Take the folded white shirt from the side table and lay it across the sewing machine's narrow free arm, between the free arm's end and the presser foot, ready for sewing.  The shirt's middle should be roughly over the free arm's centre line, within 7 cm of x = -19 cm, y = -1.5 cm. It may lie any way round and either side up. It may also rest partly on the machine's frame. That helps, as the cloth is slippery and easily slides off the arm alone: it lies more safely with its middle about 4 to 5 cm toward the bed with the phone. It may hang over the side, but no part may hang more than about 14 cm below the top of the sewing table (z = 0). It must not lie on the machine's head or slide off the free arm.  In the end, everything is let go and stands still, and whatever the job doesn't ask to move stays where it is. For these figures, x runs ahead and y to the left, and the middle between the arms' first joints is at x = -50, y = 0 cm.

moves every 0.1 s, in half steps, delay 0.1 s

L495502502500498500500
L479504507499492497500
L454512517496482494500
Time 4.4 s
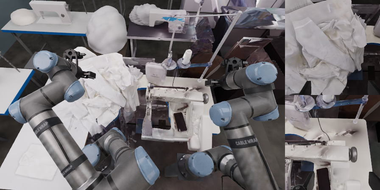C558 R602655361503588548600499496088 L422656375506588548600497494088

L420520527494468490500
L384530536491454487500
L345540542489442481500
L311552545486428478500
L277568541486416475500
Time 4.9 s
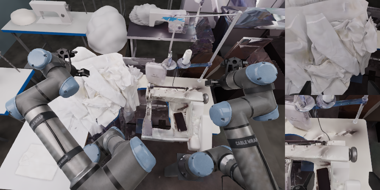C558 R602655361503588548600499496088 L409659380502589546599491512088

L246584531485406472500
L296568520488424479500
L276582507489418477500
L257598491488408474500
L302582489490426479500
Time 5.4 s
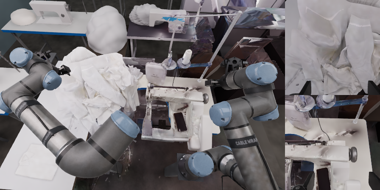C558 R602655361503588548600499496088 L377670384496592539583482552088

L272604470489414477500
L248624449490402475500
L296604453492420480500
L270628429491408478500
L331596441493432483500
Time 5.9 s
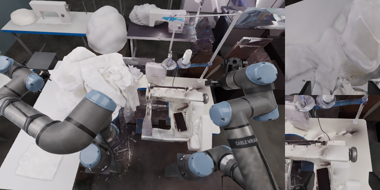C558 R602655361503588548600499496088 L345684381492595531553477582088

L301624415492416480500
L278652384491402478500
L317628401493418483500
L301656370492406480500
L355618400494430486500
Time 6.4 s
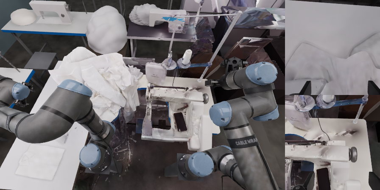C558 R602655361503588548600499496088 L315703369490597523510478597088

L338646367493416483500
L329674335494404481500
L363644361494422486500
L360668333493410483500
L402624373495434488500
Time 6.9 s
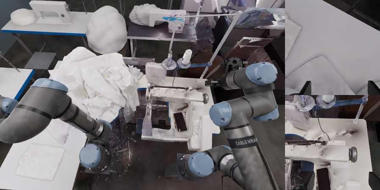C558 R602655361503588548600499496088 L289727347491599514461483591088

L397650347494424486500
L400670323494414486500
L421640354495430488500
L423658335493422488500
L434664327493420488500
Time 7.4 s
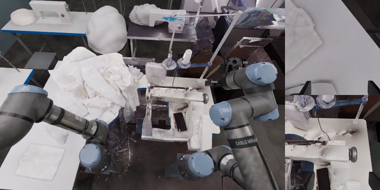C558 R602655361503588548600499496088 L274747327493599509431489571088

L444674316493416488500
L461638354494434490500
L470634358493438492500
L480624370495442493500
L487618378495446493500
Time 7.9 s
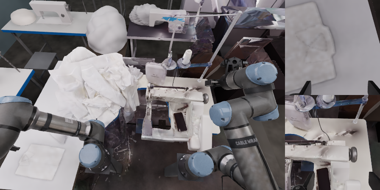C558 R602655361503588548600499496088 L266770303497600503408496540088

L491604393496454494500
L496578418496464496500
L498552445497476496500
L498530468498486499500
L499516484498492499500
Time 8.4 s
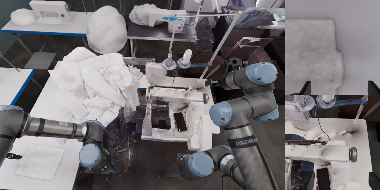C558 R602655361503588548600499496088 L264785287500600500401500516088

L498508490
L498504495
L499502497
hold
hold
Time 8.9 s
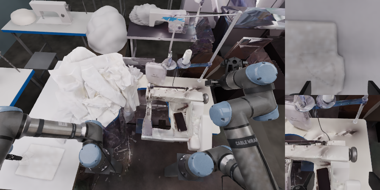C558 R602655361503588548600499496088 L264787285500600500401500514088

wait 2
L499508502502502501460
L496516504502502501460
L495524506502502501460
L494528508
L493530510500502500473
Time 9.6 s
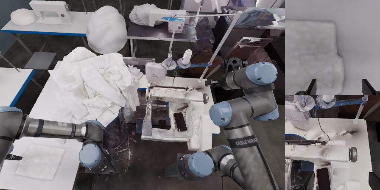C558 R602655361503588548600499496088 L264788285500600500401500514066

L494532513500502500488
L494532513
L494532513
L496532509
L496532507
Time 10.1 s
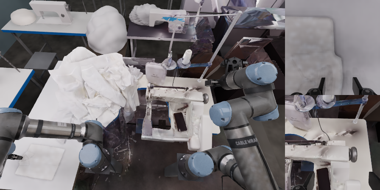C558 R602655361503588548600499496088 L263793287500600500401500514047

L498528504
L498524504
L499518502
L499512502
L499508502501500498460
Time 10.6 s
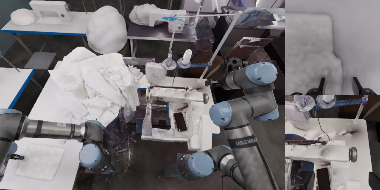C558 R602655361503588548600499496088 L263797287500600500401500515047

L501504503501500498460
L501502503500500500460
hold
L502500501500500500468
L502500501500500500483
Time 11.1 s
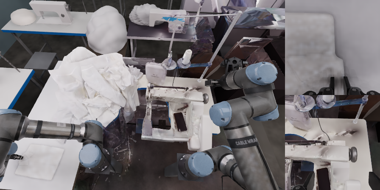C558 R602655361503588548600499496088 L262798287500600500401500514018

L504500500501500498492
L502500501501500498492
L502500501500500500492
hold
hold
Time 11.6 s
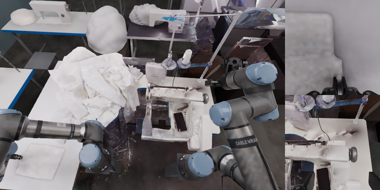C558 R602655361503588548600499496088 L263798287500600500401500514009

hold
hold
L504482500
L511464501
L522432504
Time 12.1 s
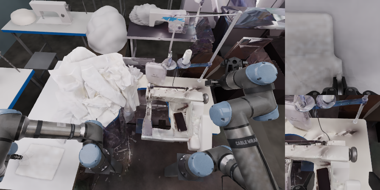C558 R602655361503588548600499496088 L263798287500600500401500514009

L533404505
L546372507
L554348509
L564332511
L551368510
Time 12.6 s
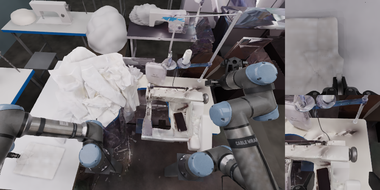C558 R602655361503588548600499496088 L268782288500600500401500514009

L556364510500502500492
L559362511500504500492
L567348513500508500492
L575336515500512500492
L561370512501510498492
